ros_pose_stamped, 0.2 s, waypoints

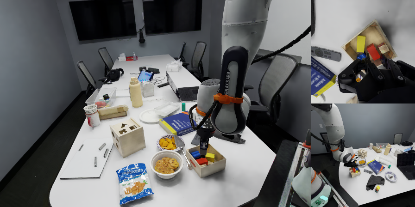R 378 11 85, 7 -4 -100, -43 90 -6, 38. Camera 91 546 618, 66 -62 -42, -71 -70 -9
pose: {position: {x: 0.3775, y: 0.0107, z: 0.0846}, orientation: {x: -0.223, y: 0.974, z: -0.027, w: 0.027}}
gripper: {position: 0.0379}

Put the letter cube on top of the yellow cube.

pose: {position: {x: 0.3733, y: 0.0368, z: 0.0877}, orientation: {x: -0.112, y: 0.993, z: -0.013, w: 0.017}}
gripper: {position: 0.0374}
